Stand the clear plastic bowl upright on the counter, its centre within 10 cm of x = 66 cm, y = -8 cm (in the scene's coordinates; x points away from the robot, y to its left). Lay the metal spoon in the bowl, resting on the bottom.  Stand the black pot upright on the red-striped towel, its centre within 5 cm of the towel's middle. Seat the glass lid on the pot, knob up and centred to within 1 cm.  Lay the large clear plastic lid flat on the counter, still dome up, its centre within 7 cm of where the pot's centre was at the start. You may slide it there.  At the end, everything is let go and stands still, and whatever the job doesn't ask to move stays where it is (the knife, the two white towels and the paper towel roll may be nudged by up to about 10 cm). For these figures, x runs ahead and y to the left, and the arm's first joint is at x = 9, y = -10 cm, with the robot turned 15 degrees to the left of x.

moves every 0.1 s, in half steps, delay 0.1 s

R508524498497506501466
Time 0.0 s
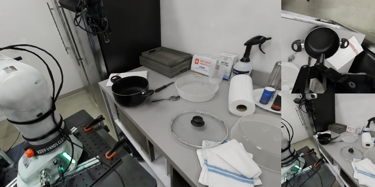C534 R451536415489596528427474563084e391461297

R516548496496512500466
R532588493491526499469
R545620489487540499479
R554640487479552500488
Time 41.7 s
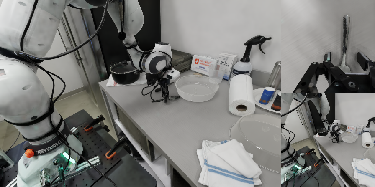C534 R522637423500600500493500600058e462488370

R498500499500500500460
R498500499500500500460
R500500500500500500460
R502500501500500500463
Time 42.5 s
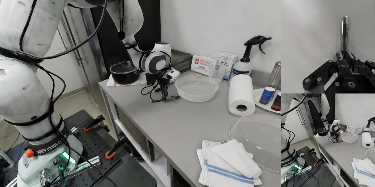C534 R522637423500600500494500600010e461488369

R502502501500500500491
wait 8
R502478501
R502454501
R502414501
R499382497
R512368500
R523370500
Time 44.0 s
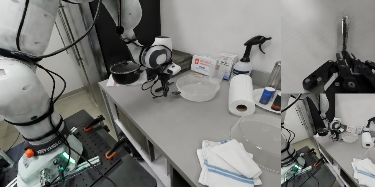C534 R524625425501600501494499600010e459483367

R560400507
R594432518
R627468528
R649496538
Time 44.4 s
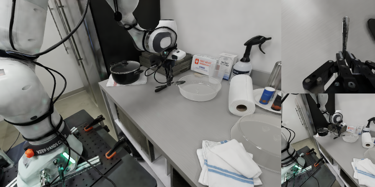C534 R534610426501600500495500600010e458480364

R657516545
R656526549
R648528551
R644526551
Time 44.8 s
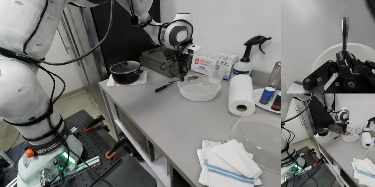C534 R554609431501600500496500600010e467492367

R627540548
R614554543
R582580534
R558596524
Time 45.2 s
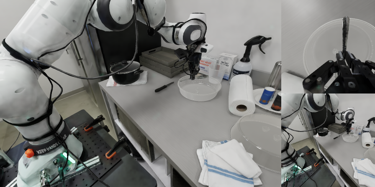C534 R569613435500600500496500600009e475510370

R536600518
R522594513
R516578509
R513566505
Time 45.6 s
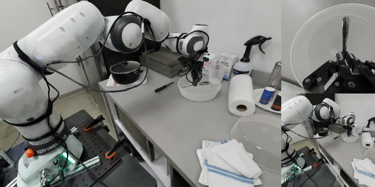C534 R572627437500600499495501600009e478525372

R512552503
R512544503
R511536502
R509530501
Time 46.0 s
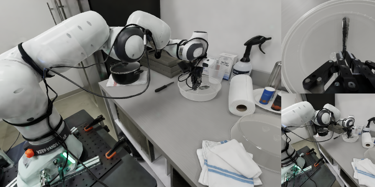C534 R573634438500600500495500600009e478532372

R507520500502496501540
R505514499502496501540
R505508499502496501539
R504508498500496500530
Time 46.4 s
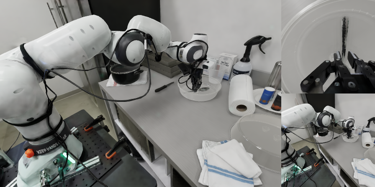C534 R573635438501600500495500600029e478535372

R502508497500496500521
R502510497500496500513
R502508497
R504506498
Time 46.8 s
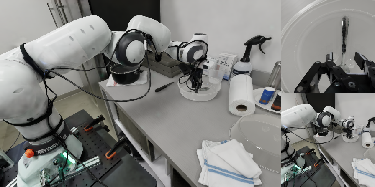C534 R573636438500600500494500600050e478535372

R504504498
hold
hold
hold
